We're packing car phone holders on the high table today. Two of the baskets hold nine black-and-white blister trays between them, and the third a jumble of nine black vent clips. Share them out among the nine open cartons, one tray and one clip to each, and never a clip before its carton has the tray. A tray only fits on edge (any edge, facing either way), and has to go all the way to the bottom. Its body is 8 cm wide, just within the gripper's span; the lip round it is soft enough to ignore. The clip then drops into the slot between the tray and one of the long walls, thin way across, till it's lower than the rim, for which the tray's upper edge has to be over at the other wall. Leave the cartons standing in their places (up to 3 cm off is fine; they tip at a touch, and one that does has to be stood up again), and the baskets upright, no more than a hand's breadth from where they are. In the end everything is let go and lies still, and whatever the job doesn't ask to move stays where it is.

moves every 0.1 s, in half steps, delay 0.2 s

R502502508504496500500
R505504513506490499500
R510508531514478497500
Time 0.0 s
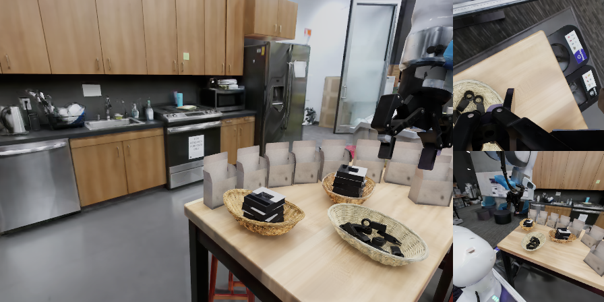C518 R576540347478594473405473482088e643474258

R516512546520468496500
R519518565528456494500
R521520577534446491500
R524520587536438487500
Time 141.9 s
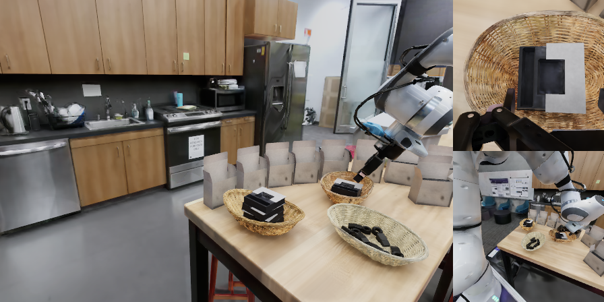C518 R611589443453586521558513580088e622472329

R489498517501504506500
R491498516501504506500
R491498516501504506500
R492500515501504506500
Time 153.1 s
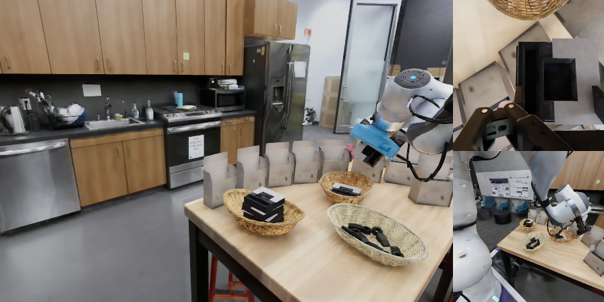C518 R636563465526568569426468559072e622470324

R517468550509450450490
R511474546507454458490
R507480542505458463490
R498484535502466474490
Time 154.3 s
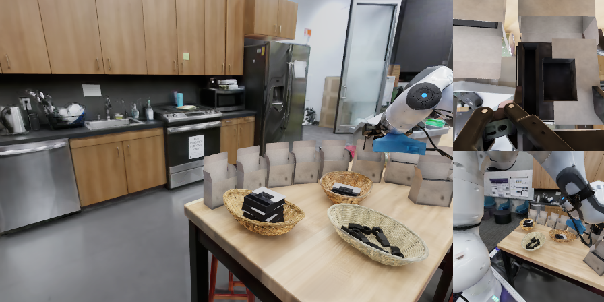C518 R644559475526552581404502529072e621474333

R490492494
R494492494
R497494495
R498496496
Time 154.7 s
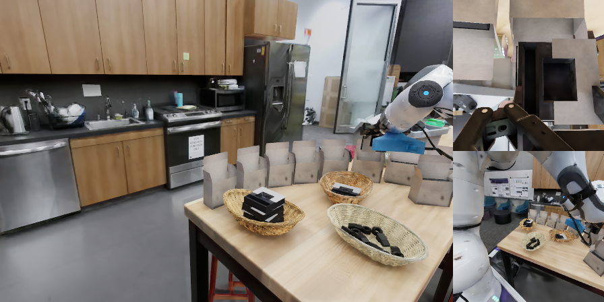C518 R642558475523553581404500527072e621474333

R500498496
R500500496
R500502496
R500502496
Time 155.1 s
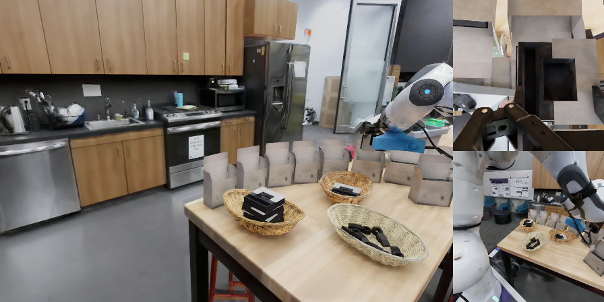C518 R641557475522553582404499527072e622474333

R500504496
R501502497
hold
hold
hold
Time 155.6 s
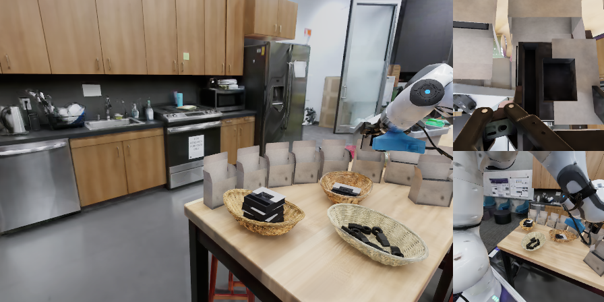C518 R641558475522554581404499527072e622474332

R504504512
R507510526
R513520550
R518528572501502497490
R519540583
R515550583
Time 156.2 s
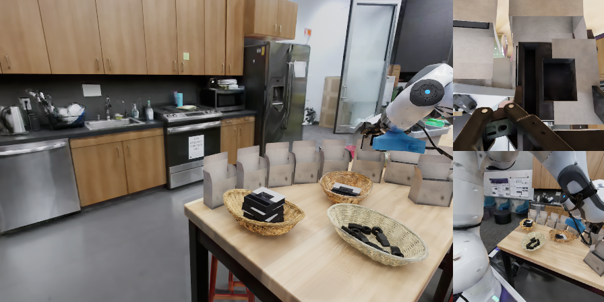C518 R643558477523553582404500527072e622475335

R506556567
R504558550
R501556536499502503490
R503552528
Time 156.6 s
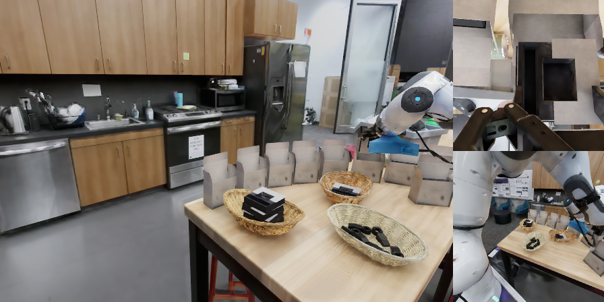C518 R644565484524554581404501527072e622480342

R503548523499502503490
R502546521
R505544518498500501490
R507542517
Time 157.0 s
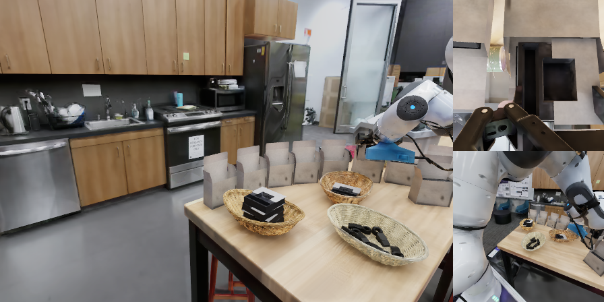C518 R644571484523556580404501528072e623482345

R510540515498502501490
R514536513
R512528514
R512526514499502503490
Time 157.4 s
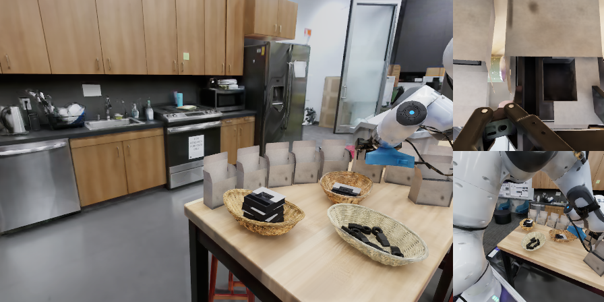C518 R645576483523557578404501528072e624484346

R511526512
R508524511
R505524509499500503490
R500524504
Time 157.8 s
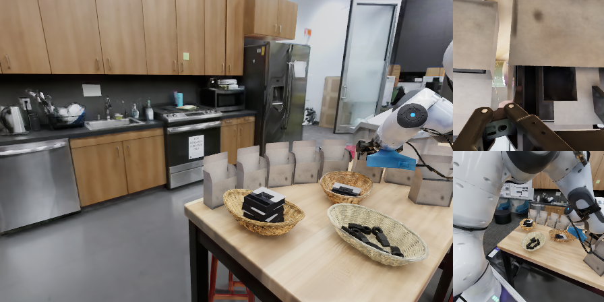C518 R646578483523558578404501528072e624484347

R498522505
R497520504499500503490
R496520502
R499518503
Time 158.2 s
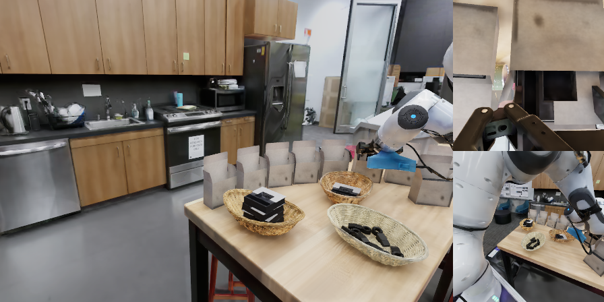C518 R645579483523559578404501527072e625484347

R499518503
R502516504
R503514505
R503514505
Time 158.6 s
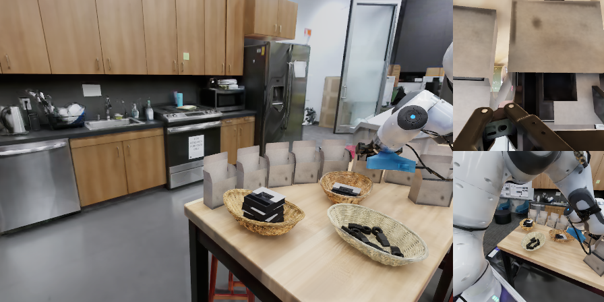C518 R645580482523559578404501527072e625485347

R503514505
R503512505
R502510508
R502504508
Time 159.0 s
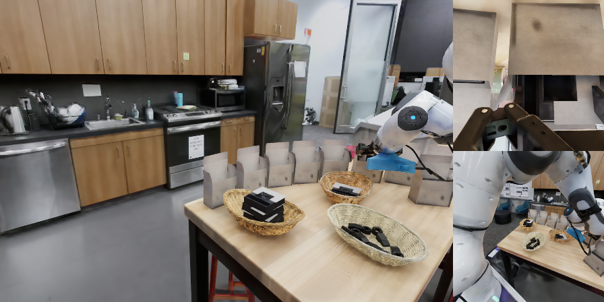C518 R645581482522559577404500528072e625485348

R500500509
R500496509
R501496506
hold
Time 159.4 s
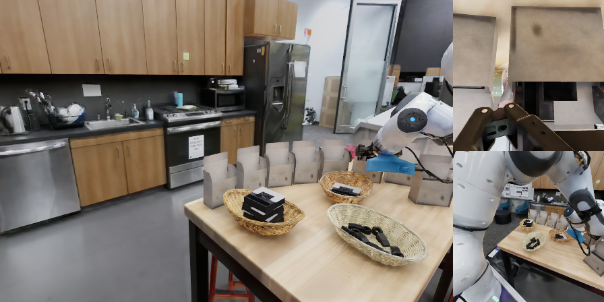C518 R645582483522559577404500528072e625485348

hold
hold
hold
R501500497498500501514
R501500497498500501510
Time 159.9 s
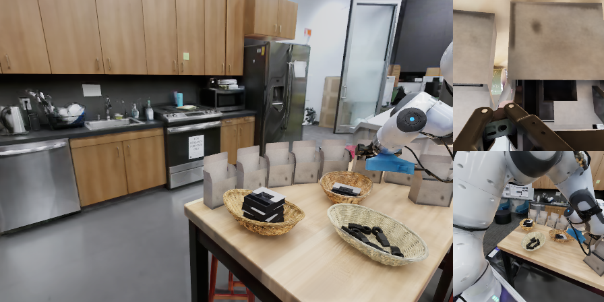C518 R645581483522559578404500528072e625486349

R501500497497500499510
hold
hold
R496502497
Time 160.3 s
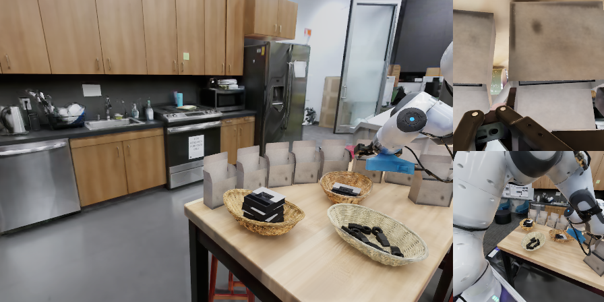C518 R646581483523559578404500528082e625486349

R495502498
R495502498
hold
hold
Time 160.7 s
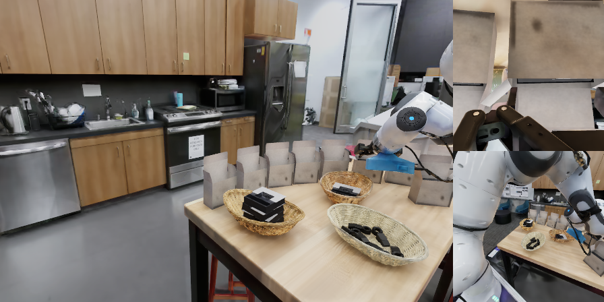C518 R645581483523560577404501528082e624486349

hold
hold
hold
hold
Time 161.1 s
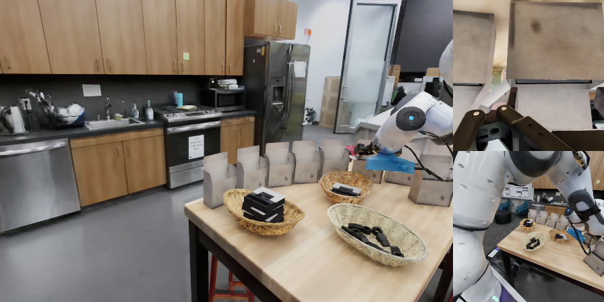C518 R645581483523560577404501528082e624485348

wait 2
R499490494
R498480488
R492460472
R486440457499502498500
R478434437494504492460
R480448438494506492460
R474458426489506488460
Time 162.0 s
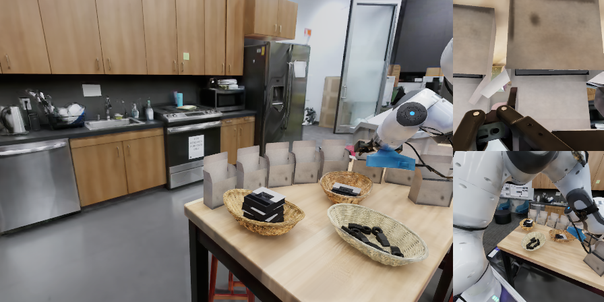C518 R644576482523560576404502528079e621483346

R482478432490506490460
R480490416481512481468
R476498400472516474478
R463504384465518469487
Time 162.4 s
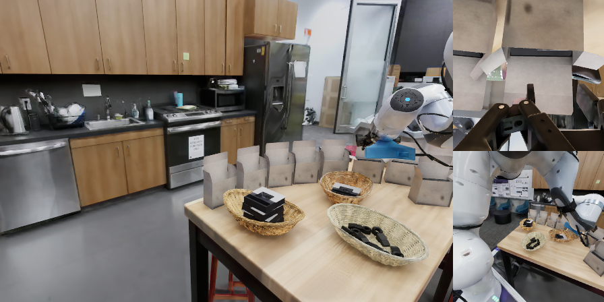C518 R640569477528562574405508529040e616478338

R451506370460516467500
R460506392469510476500
R463502393469508480500
R470502393465506480500
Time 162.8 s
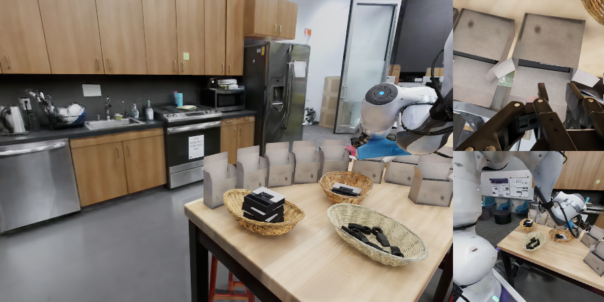C518 R633570466543566561410527534027e615473329

R478500408471506484500
R467500404467502486500
R462502400464500488500
R466502407466500491500
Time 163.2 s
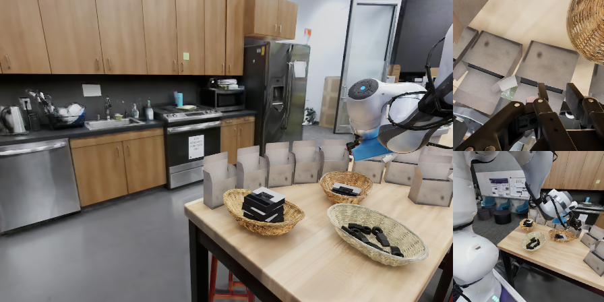C518 R628571456549571551413538531027e615470323

R462500403464498492500
R459500397460498492500
R465498405465498494500
R462498403463496495500
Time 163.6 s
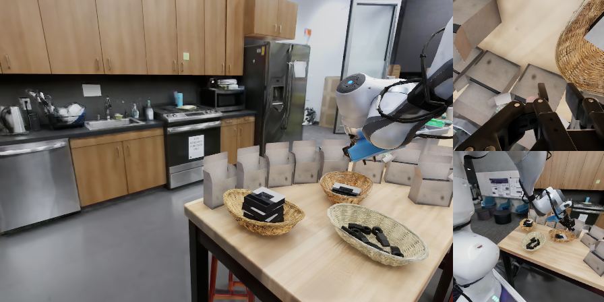C518 R621573444551578536414547521027e615468319

R461498398460496494500
R466498407465496494500
R462498404463496495500
R461498401460494494500
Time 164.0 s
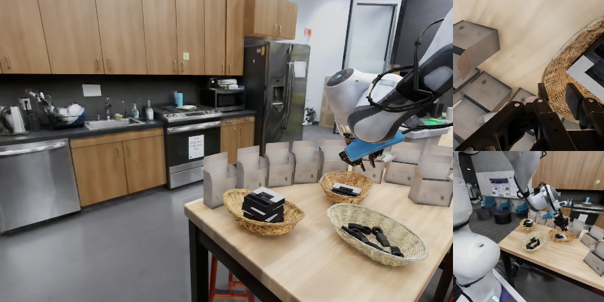C518 R615574434552582525414550512027e615468317

R468496411465496494500
R465498410462494493500
R464500411460494494500
R470498423467496493500
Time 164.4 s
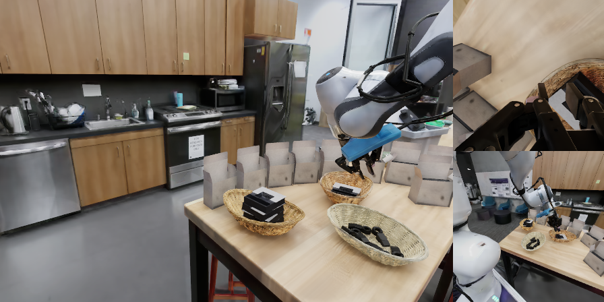C518 R608576423552585511415552499027e614467315

R469506426466494491500
R468516424462492489500
R473518437467492488500
R471524438466492487500
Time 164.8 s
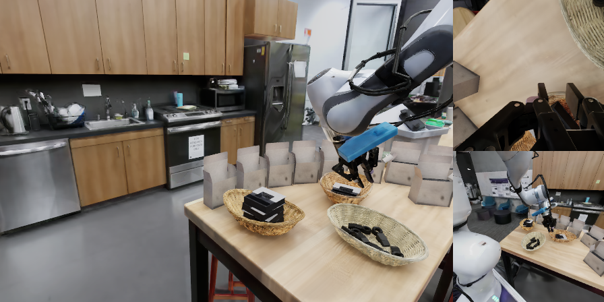C518 R602579412552586499415551486027e612468315

R472526440466492487500
R474524443467492486500
R477520449470494487500
R482514458474496489500
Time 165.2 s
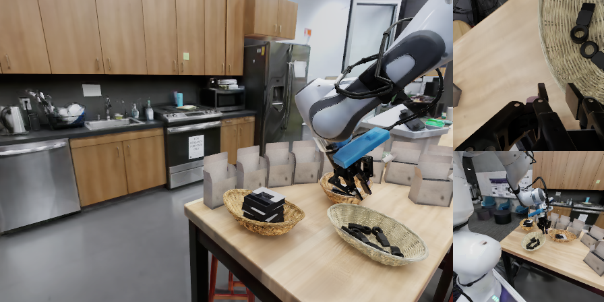C518 R597585402555582487418550471027e608469318

R487508464478496489500
R492502468481498490500
R494498472485498490500
R497494477489500492500
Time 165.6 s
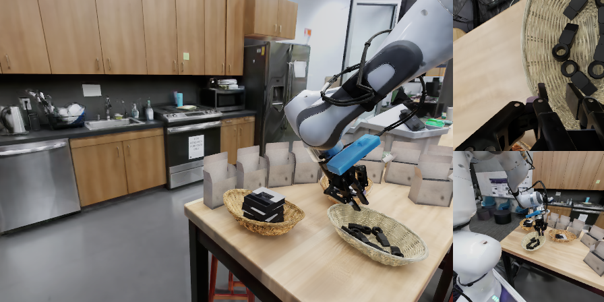C518 R594589398557580481420548464027e604471321

R497494477489500492500
R497494477489500492500
R496494475488500490500
R497494477488500490500
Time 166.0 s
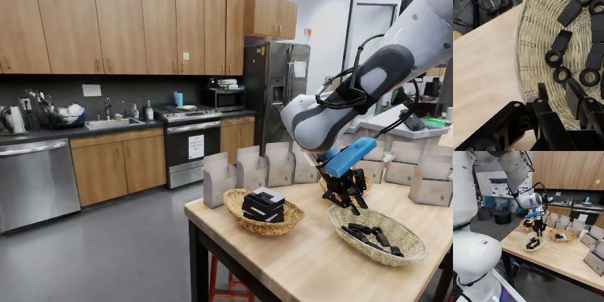C518 R593590396557579478421547461027e602472322

R499492480493500490500
R501490486495502491500
R502486487496502493500
R503484489496502493500
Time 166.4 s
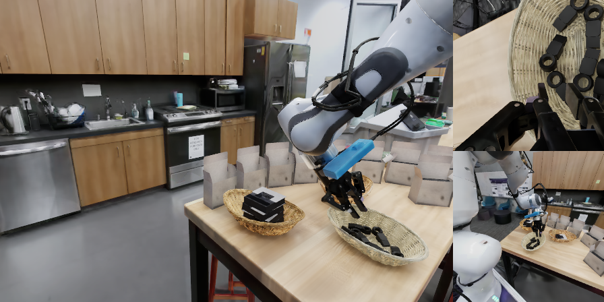C518 R592591395558578476421546459027e601472323

R503484489496502493500
R505484488498502492500
R504488491499502494500
R503492494
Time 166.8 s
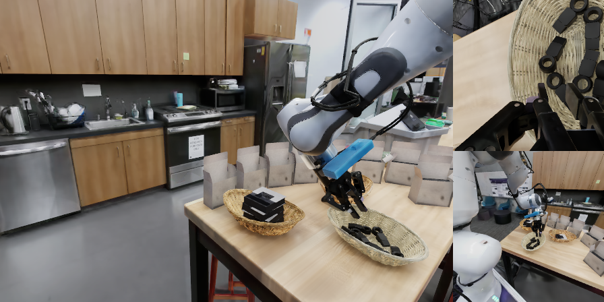C518 R592590394559577475422546458027e601473323

R504496498
R504498500
R504498503
R504500503
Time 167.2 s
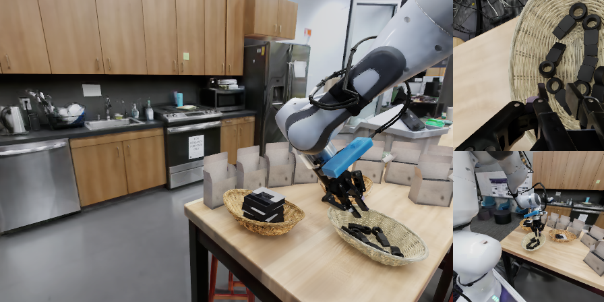C518 R592589393560576474422547458027e601473323

R504500503
hold
hold
hold
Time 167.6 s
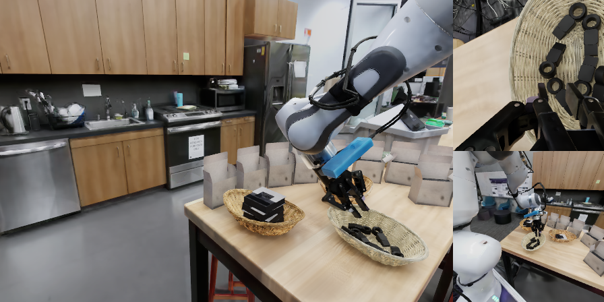C518 R592589393560576474422547459027e601473323

hold
hold
hold
hold
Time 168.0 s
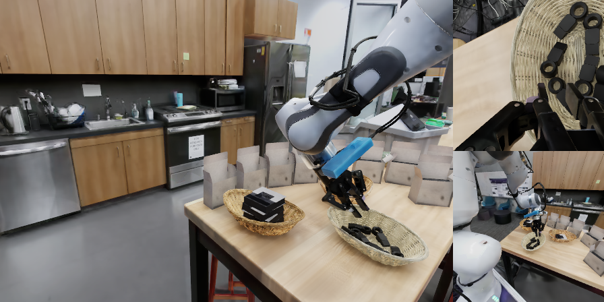C518 R592589393560576475423548459027e601473323

R499504489498502508500
R498510479495504516500
R494518463488506529500
R489524445484508542500
R487526437483508550500
R488524436484508551500
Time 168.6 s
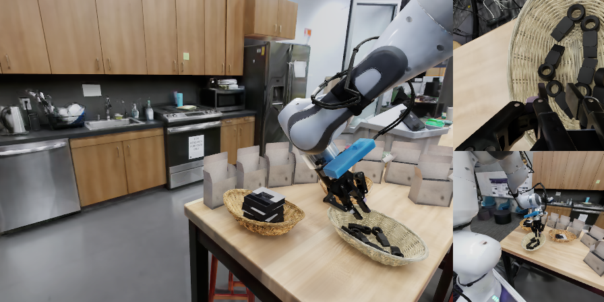C518 R592592389552579469417539460027e604471322

R488516448489506542500
R489516454490504537500
R488516461493502533500
R487518464492502532500
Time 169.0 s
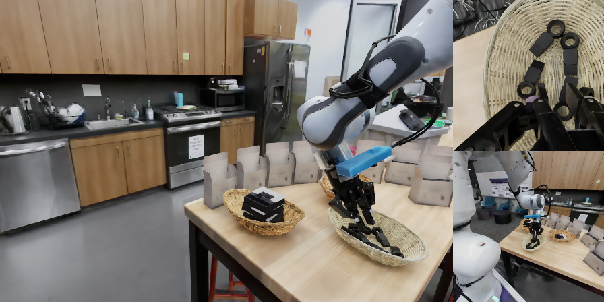C518 R591594383538584462411523461027e608469319

R490516469493502529500
R492512477494502523500
R492512481497502520500
R493514483498502517500
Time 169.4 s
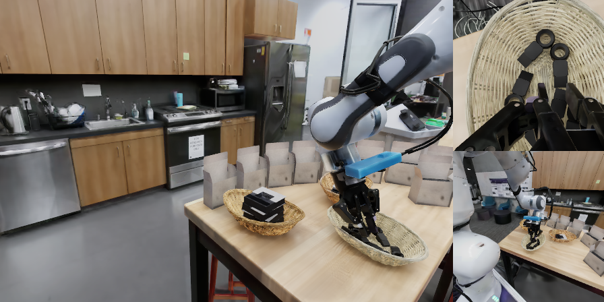C518 R591596379531586459409515462027e610469318

R493516483500502516500
R494514485500500516500
R494510489500500516500
R494506492500500513500
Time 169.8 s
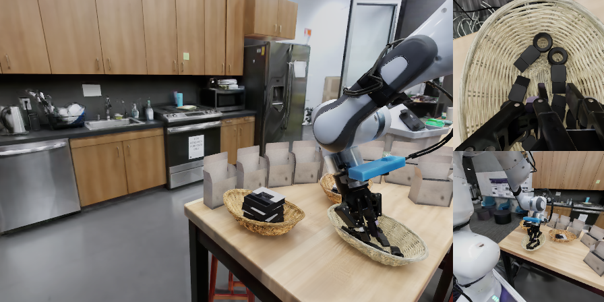C518 R591598378529586458408513462027e611468317

R493502495500502513500
R491502496500502513500
R491502496500502513500
R493502495500500513500
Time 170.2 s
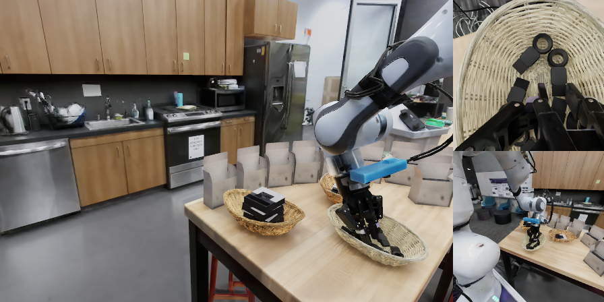C518 R591599377529586458408512462027e611468317

R495500496501500511500
R495498496501500506500
R495498496
R496500497
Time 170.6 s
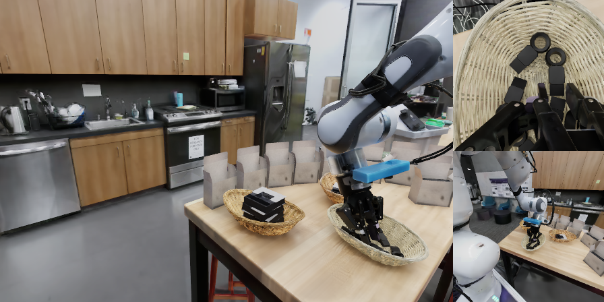C518 R591599377524588458407507463027e612468316

hold
hold
hold
hold
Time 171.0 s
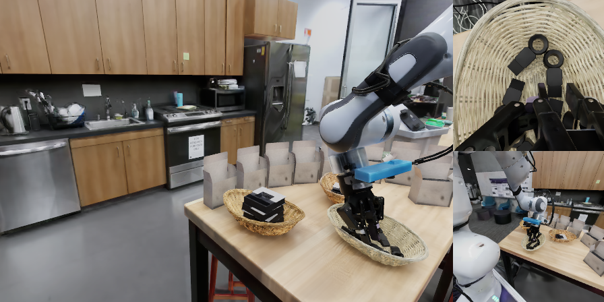C518 R590599376523588458408507462027e613468316

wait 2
R502506499
R503512496
R503512496
R504516495
R504518495
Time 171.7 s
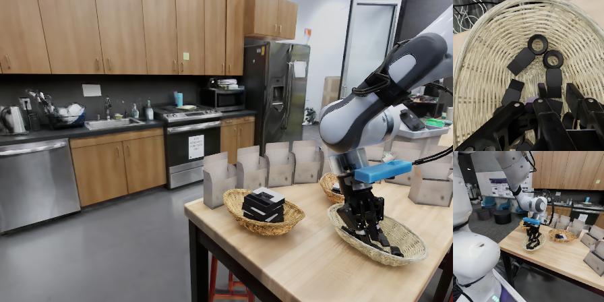C518 R591599376523588458408507462027e612468316

R503516496
R502514499
R500508500
R501506502
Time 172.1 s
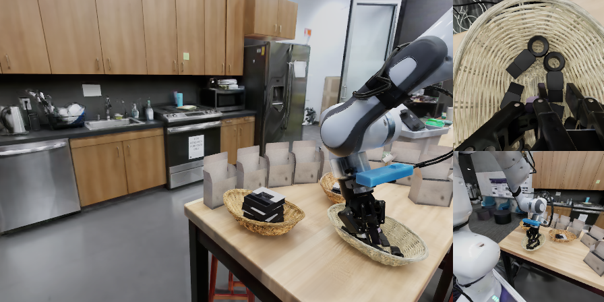C518 R591601375523588458408507462027e612468316

R501504502
R501504502
R501504502
R501504502
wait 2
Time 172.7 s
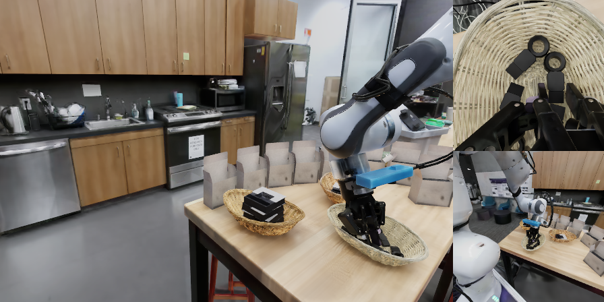C518 R591602375524588458408507462027e612468316

hold
hold
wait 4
R499498503500500500472
R498498501500500500472
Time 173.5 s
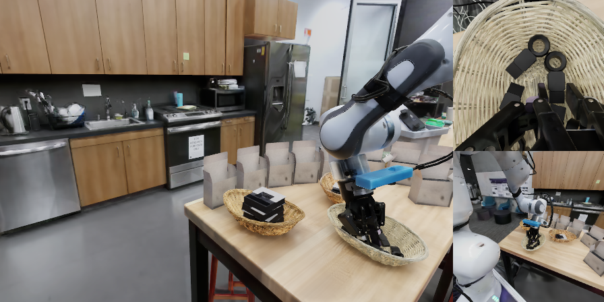C518 R591602375524588458408507462027e612468316

R500500500500500500475
R500500500500500500483
R500500500500500500483
R500500500500500500483
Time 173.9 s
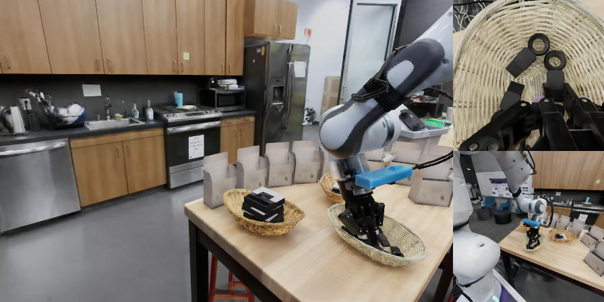C518 R591602376524588459408507462017e612468316

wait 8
R500490500
R500482500
R501460497
R503438496
R508418502502502499490
R514406509507504496490
R528408531517508493490
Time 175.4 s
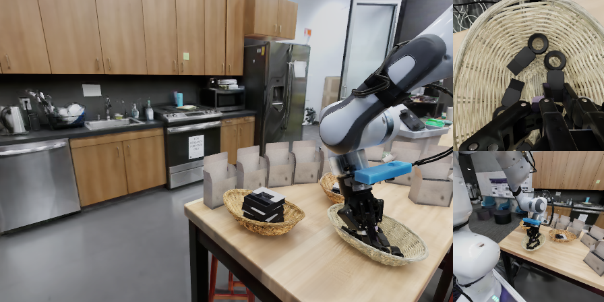C518 R590597377523588458407506463017e614467314

R542416548524512489490
R551430561530516488490
R555440566535518488490
R547456559531516490490
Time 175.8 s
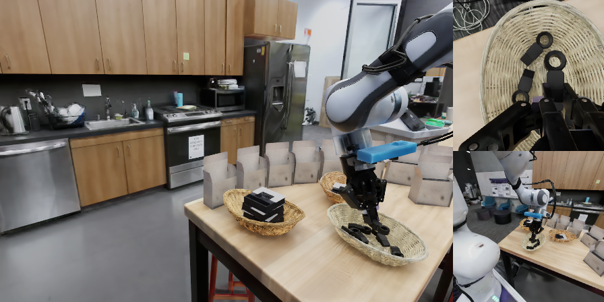C518 R594585385522592468405513470017e619465309

R546462564534516491490
R546464569536518490490
R544468565532516492490
R546466569534514491490
